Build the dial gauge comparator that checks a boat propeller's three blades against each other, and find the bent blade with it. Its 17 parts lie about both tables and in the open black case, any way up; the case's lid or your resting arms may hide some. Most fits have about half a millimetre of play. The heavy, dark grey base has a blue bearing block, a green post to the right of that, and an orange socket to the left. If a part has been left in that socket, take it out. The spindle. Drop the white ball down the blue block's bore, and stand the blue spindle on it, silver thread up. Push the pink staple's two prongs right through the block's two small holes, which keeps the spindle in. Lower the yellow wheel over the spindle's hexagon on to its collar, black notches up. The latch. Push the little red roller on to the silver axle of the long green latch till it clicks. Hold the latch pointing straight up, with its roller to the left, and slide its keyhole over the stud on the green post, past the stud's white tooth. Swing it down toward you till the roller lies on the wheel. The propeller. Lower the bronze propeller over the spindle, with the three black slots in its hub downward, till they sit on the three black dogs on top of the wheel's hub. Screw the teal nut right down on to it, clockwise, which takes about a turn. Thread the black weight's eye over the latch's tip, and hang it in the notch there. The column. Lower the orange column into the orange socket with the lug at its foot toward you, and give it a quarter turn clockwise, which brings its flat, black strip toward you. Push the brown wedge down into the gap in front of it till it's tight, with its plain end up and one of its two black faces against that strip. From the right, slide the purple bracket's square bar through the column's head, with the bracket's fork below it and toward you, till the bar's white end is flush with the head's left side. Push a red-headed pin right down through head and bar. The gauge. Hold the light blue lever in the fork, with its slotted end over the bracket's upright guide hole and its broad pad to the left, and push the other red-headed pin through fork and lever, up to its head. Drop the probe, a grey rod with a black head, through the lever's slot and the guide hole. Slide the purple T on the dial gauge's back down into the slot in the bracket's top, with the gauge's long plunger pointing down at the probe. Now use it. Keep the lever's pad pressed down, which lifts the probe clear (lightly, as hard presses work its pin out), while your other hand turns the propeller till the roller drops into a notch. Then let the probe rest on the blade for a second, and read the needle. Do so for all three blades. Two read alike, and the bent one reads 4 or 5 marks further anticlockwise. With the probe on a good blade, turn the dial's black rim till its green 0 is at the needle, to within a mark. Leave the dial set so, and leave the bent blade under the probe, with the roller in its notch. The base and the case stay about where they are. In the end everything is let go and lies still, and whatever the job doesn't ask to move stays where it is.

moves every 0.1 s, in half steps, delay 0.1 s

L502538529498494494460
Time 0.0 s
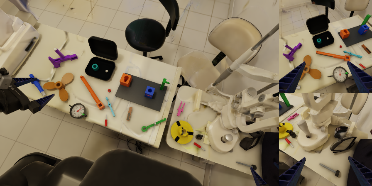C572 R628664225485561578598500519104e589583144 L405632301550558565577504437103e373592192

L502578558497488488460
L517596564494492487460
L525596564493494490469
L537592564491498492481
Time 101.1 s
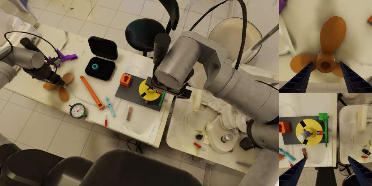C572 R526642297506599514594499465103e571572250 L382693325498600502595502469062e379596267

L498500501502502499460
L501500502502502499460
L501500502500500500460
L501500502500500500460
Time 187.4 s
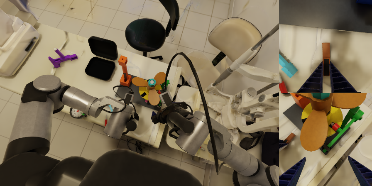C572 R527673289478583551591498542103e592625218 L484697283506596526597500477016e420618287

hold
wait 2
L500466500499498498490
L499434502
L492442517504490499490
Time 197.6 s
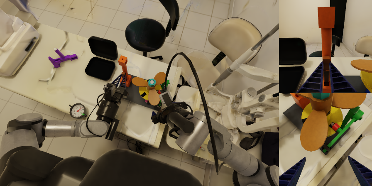C572 R527673289478583551591498542103e592625218 L478664330532498595595499468016e395639256

L501508504
hold
L502496501
L502496501
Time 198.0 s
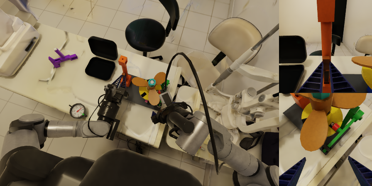C572 R527673289478583551591498542103e592625218 L479666331532498595595500468016e396640256

L502496501
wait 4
L498500501
L498500499499500502490
L498504499
L498506499
L498508501
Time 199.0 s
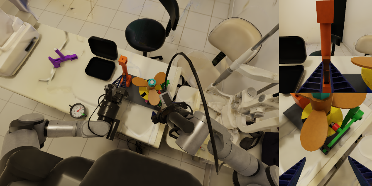C572 R527673289478583551591498542103e592625218 L479666331532498595595500468016e396640256

L498508501
L499510498
L499510498
L499510498
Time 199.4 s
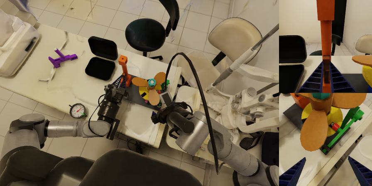C572 R527673289478583551591498542103e592625218 L478667331532498595595500468016e396640256

L499510498
L499510498
L498510499
L498508499
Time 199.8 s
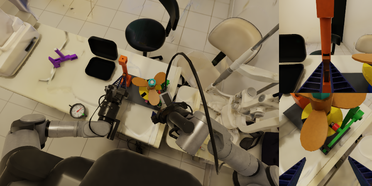C572 R527673289478583551591498542103e592625218 L479668331532498595595500468016e397640256

L498506499
L498506499
L498506499
L498506499
L498504499
hold
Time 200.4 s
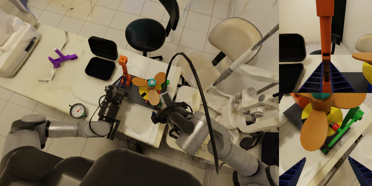C572 R527673289478583551591498542103e592625218 L479669331532498595595500468016e397641256

hold
L498508501
L498516501
L500520500
L500520500
L501518502
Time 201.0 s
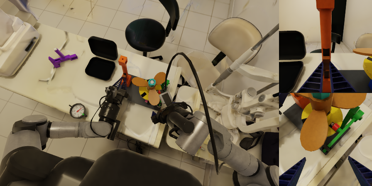C572 R527673289478583551591498542103e592625218 L479672330532498595595500468016e398641255

L500518500
L500518500
L500520500
L500514500
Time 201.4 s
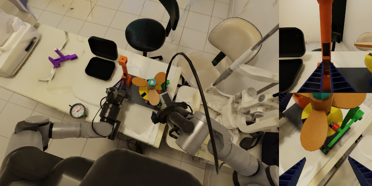C572 R527673289478583551591498542103e592625218 L479675331532498595595500468016e399643255

L500506500
hold
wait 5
L499510498
L499516498496500501490
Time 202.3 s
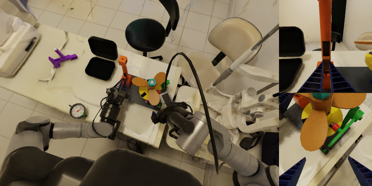C572 R527673289478583551591498542103e592625218 L479676331532497595595500468016e400643255

L497520497494500502490
L497524497492500502490
L496530495490500503490
L496534493488500503490
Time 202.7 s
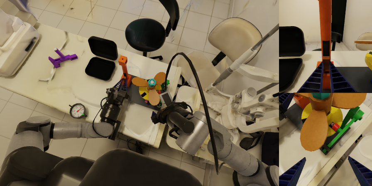C572 R527673289478583551591498542103e592625218 L479676331532497595595500468016e400643255

L496534493490500503490
L496532493490500503490
L496532493490500503490
L496532493490500503490
L496532493490500503490
L496532493490500503490
L496532493492500502490
L496532493492502502490
L496532493490502503490
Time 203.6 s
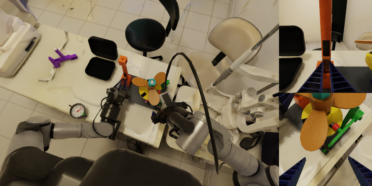C572 R527673289478583551591498542103e592625218 L479676331531498595595500469016e400643254

L496530493491502505490
L496530493490500503490
L496530493492500502490
L496530493492500502490
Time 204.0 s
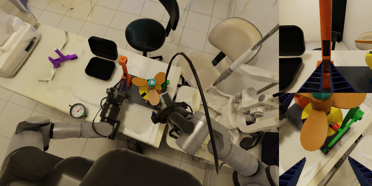C572 R527673289478583551591498542103e592625218 L479676331532498595595500468016e400643254

L496530493492500502514
L496530493492500502513
L496522493495500504511
L504498501
L502498501
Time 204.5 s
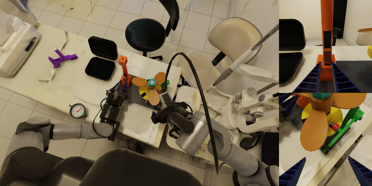C572 R527673289478583551591498542103e592625218 L478681330532503595595500468028e400643254

hold
hold
L492498479
L482498459
L475502466496498501500
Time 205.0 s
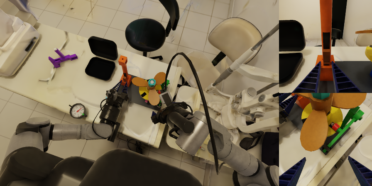C572 R527673289478583551591498542103e592625218 L477680327532502595595500468028e399643253

L475502486
L442500517491490498500
L408500535487482498500
L396496545487480500512
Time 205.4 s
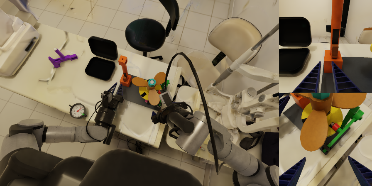C572 R527673289478583551591498542103e592625218 L468681327527507596596498473028e393640251

L398496544485480500512e455462490
L396496545485480498508e457460488
L396496543487480498500
L396496545485480500500
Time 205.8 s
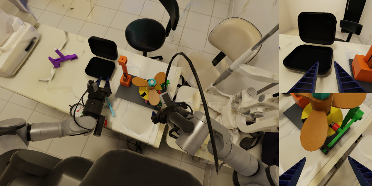C572 R527673289478583551591498542103e592625218 L447681336513517598599494487040e384631251

L396496545485482500500
L399494546487482498500
L396498545485480500500e474458497
L395496547485480500500e478462496
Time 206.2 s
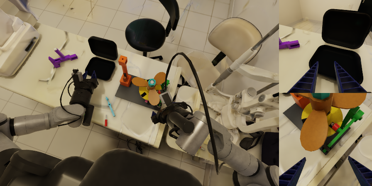C572 R527673289478583551591498542103e592625218 L426680345500528596600493502040e378621253

L393494546487480500500
L393494546487480500500
L394496545485480500500
L403490547488482501500
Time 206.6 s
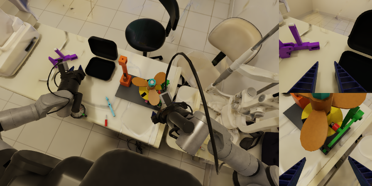C572 R527673289478583551591498542103e592625218 L405681354487539591598492517040e375613254

L411490545490484501500e498480507
L425494536492488500500e499490502
L435496527492488500500
L451498518494490502500
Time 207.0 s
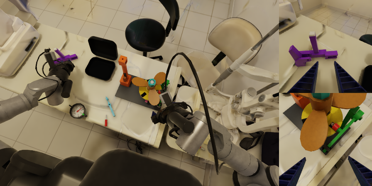C572 R527673289478583551591498542103e592625218 L389680362478547586596494528040e374608256

L464492519496494501500
L468500511496496499500
L468496513496494501500
L481498508
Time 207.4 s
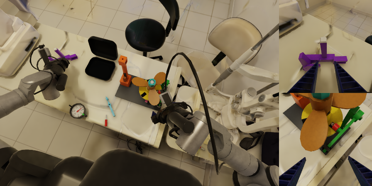C572 R527673289478583551591498542103e592625218 L382680365475550583594494532040e375606258

L493496504
L496500499
L496500499
L496500499
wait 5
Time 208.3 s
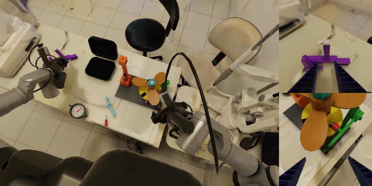C572 R527673289478583551591498542103e592625218 L380680366473550582594495534040e375606259

L495512520
L491526540499502498500
L493528540
L489520532
L493516527
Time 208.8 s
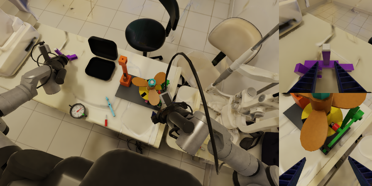C572 R527673289478583551591498542103e592625218 L378684372474550582594495533040e378611262

L496514522
L500508513500500500460
L501504504500500500460
L504502501501500498474
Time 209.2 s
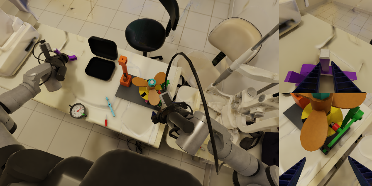C572 R527673289478583551591498542103e592625218 L377686376474550582594495533021e381613264

L504502499501500498485
L504502499499500498485
L504502499500500500485
hold
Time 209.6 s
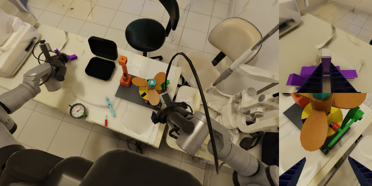C572 R527673289478583551591498542103e592625218 L377686376474550582594495533016e381614264

hold
hold
hold
L501470498499502498490
L503436497
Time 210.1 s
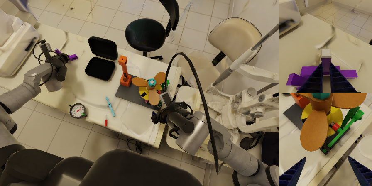C572 R527673289478583551591498542103e592625218 L378685375474551582594494533016e381612263

L510436491500504492490
L526460482499508484490
L545482460500512471490
L560482447499516461490e466458454
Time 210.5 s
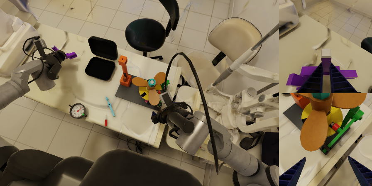C572 R527673289478583551591498542103e592625218 L382676372483553583594484530016e375602260

L566488439498518457490
L564484442497516455490
L564486440498518457490
L562484442498518459490
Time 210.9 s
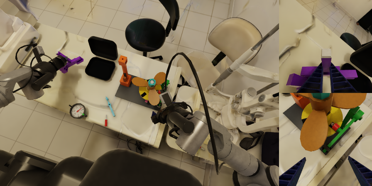C572 R527673289478583551591498542103e592625218 L396673360511555583587455519016e370596251

L564484440498518457490
L568480441499518454490
L572468439500514456490
L578458438498512457490
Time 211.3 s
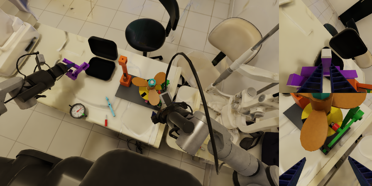C572 R527673289478583551591498542103e592625218 L410670348538548579570429509016e367597241

L585444442499512461490
L584440444501510466490
L586432452502508470490
L587428456500508473490e498490478
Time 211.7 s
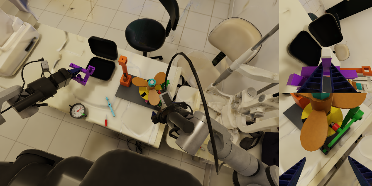C572 R527673289478583551591498542103e592625218 L427659336555536575549413506016e365598232

L587422469501506475490e499492488
L588424474500506477490
L589420483502506479490
L591416490502506479490
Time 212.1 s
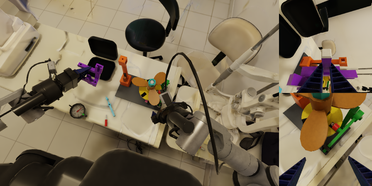C572 R527673289478583551591498542103e592625218 L444644329564526573534406505016e365599229

L594416494502506479490
L598420494505506480490
L605434495505506480490
L610440493502504479490
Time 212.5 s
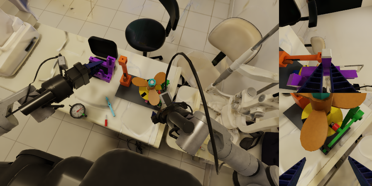C572 R527673289478583551591498542103e592625218 L463630328569516571520402503016e368608233

L615460496502504479490
L620476498505506480490
L610512506504506484490e601624533
L599536511502504487490e604610514
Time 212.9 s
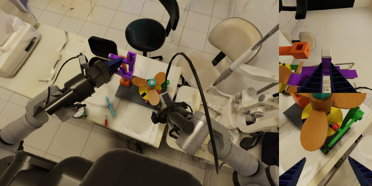C572 R527673289478583551591498542103e592625218 L485624328572505569507400501016e380630241

L572550512499502488490
L555546509500502494490
L529540506
L516534504
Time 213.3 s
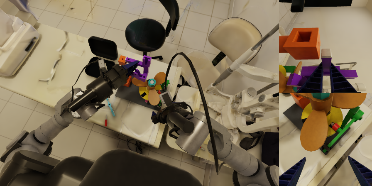C572 R527673289478583551591498542103e592625218 L499634330573501568500400501016e395645242

L505530503
L501528502
L500516500
L500506500
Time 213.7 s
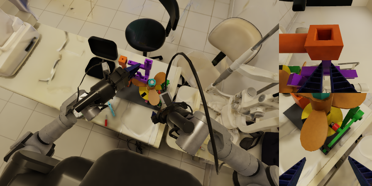C572 R527673289478583551591498542103e592625218 L500639330573501568500400501016e396647241

hold
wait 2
L498498501502498499490
L497500503502494499490
L495500504
